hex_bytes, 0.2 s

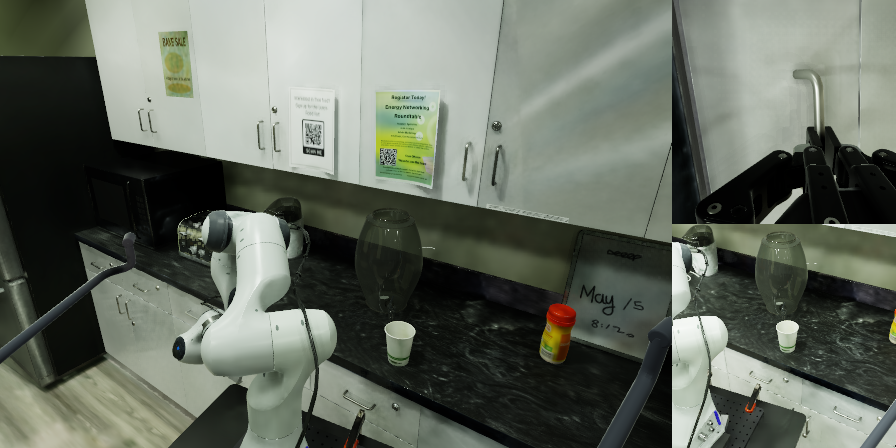R -266 965 1205, 57 55 62, -37 84 -40, 9. Camera 841, 0 36 93, 100 0 0

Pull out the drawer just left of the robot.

8358E76A07F780D807FFF
